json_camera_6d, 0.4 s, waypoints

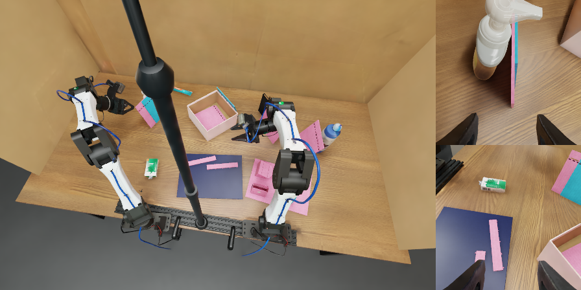R 67 -45 895, -89 22 40, -7 -93 36, 43. L -414 -179 1028, 51 -6 86, 83 30 -48, 45. Camera 1003, 1 -46 -89
{"right": {"position": [0.067, -0.045, 0.895], "rotation": [-0.447, -0.293, -0.845, -0.067, -0.931, 0.358], "gripper": 0.043}, "left": {"position": [-0.414, -0.179, 1.028], "rotation": [0.225, -0.953, -0.201, 0.828, 0.296, -0.477], "gripper": 0.045}}

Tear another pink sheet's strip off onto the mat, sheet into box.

{"right": {"position": [0.067, -0.045, 0.895], "rotation": [-0.447, -0.296, -0.844, -0.066, -0.930, 0.361], "gripper": 0.044}, "left": {"position": [-0.393, -0.182, 1.054], "rotation": [0.218, -0.958, -0.184, 0.817, 0.282, -0.503], "gripper": 0.035}}
